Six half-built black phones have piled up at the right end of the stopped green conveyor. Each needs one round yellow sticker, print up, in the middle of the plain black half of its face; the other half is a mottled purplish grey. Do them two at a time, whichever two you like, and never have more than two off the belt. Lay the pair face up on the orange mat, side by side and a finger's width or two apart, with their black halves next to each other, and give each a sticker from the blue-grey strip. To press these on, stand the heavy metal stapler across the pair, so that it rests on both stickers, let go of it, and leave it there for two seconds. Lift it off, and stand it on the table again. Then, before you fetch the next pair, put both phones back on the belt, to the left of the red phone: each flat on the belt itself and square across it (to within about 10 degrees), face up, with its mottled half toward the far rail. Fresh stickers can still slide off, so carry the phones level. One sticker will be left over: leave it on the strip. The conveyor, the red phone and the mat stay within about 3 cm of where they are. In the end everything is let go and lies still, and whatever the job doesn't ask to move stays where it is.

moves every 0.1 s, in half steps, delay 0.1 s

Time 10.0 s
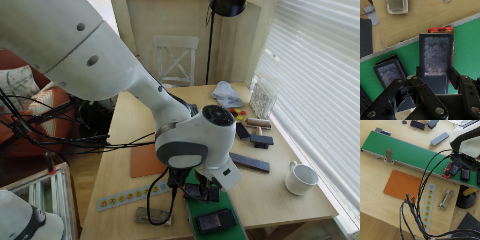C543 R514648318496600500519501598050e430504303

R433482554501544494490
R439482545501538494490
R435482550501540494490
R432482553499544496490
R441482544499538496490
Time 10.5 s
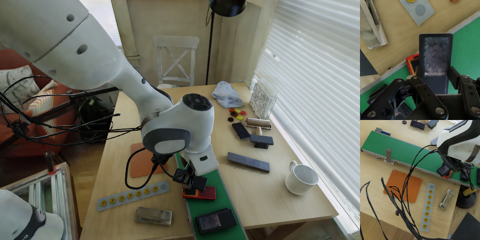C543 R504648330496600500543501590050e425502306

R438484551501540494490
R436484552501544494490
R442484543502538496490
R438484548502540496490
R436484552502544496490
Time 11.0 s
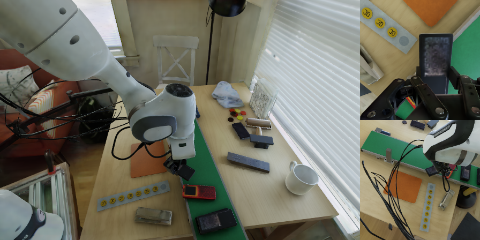C543 R494648341497600500562502578050e420500308

R443484544501540494490
R440490550501540494490
R438496554502542496490
R445496546502538496490
R443508547502538496490
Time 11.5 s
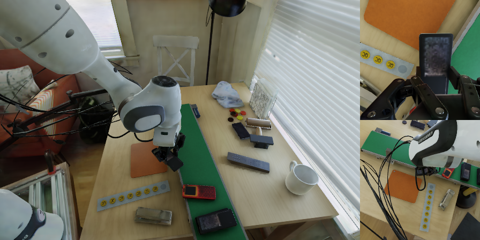C543 R485648353497600500579502561050e417500311

R442520550502542496490
R447528549502540496490
R446542552503542498490
R448552554503544498490
R455550546503542498490
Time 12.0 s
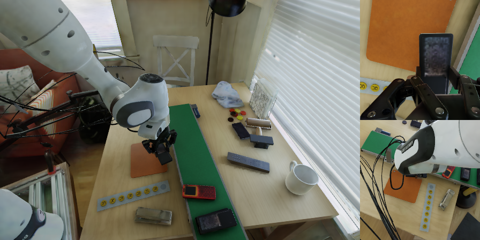C543 R476653363498600500591501541050e415502317

R464552539503540498490
R475548531503536498490
R483544525504534499490
R491538519504524499490
R497532512504516499490
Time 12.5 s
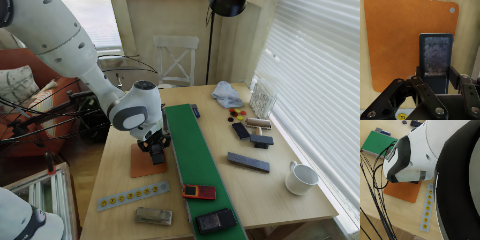C543 R470662368499600500597501523050e416506325

R500528510503510498490
R500522507503508498490
R500518503504508499490
R498516497504508499490
R498514494504506499490
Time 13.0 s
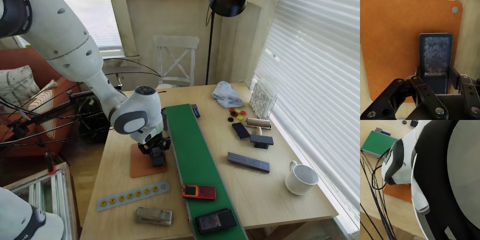C543 R470667368499600499598501521050e418509328

R498510494504506499490
R498504497504504499490
R497500500504504499490
R497500500504504499490
R497500500504504499490
R497500500504504499490
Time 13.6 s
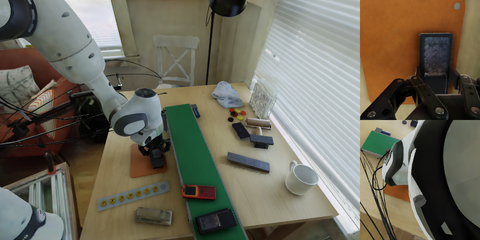C543 R470668368499600499598501520050e419510329

R496498498
R496498495
R496498495
R496496495
R496496495
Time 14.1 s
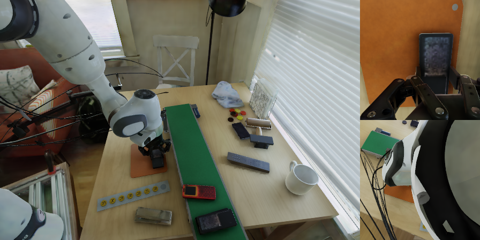C543 R470669368500600501598500518050e419510329

R496496495
R496496495
R496496495501500502514
R498496497501500502511
R497496500501500502511
R500496503
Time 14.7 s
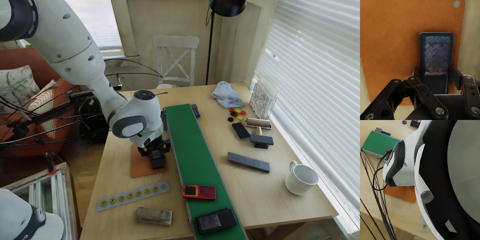C543 R470669367499600501598501518061e419509328

R500494507
R500496507
R501498504
hold
hold
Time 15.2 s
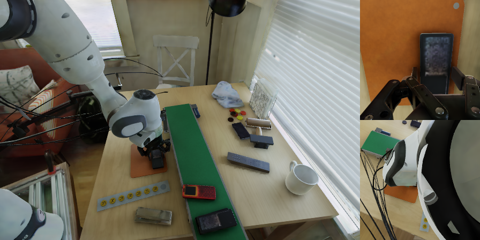C543 R470668367499600502598500518061e419508327

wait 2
R500488500
R500476500
R500458500
R500442497
R509426481497488500500
R514418465496478498500
R523424441496468498528
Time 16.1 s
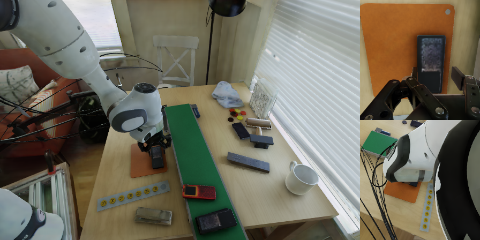C543 R471659368499600503598501522061e416505322

R531432425496464498528
R532446422497466500525
R536464414497466500515
R541476410497466500505
R545486407496464498500
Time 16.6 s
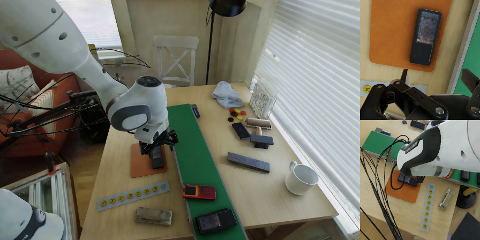C543 R478650355499600503591500541088e414499312

R534492428496474498500
R535494429494474499500
R536496428494470499500
R544496418494466499500
R534496432496474498500
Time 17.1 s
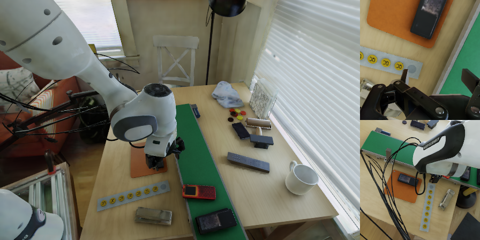C543 R486649342499600503582499557088e416498307

R538496427496474498500
R540496426497472500500
R548498417497468500500
R538498434496476501500
R543496433496476501500
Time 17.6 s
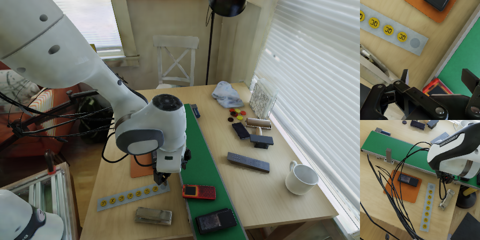C543 R492649328499600503572499570088e419498303

R547498433496472501500
R554500422496468501500
R545502437496476501500
R547506433496476501500
R550508430496474501500
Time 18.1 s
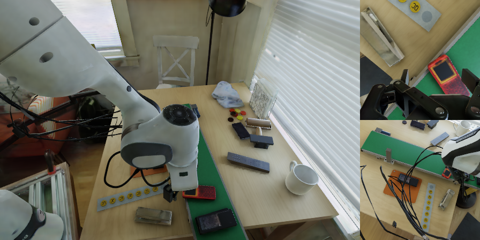C543 R499647317499600503560498580088e421498299

R558512420496470501500
R548512437496478501500
R551514435496476501500
R553514434496474501500
R558514424497470502500
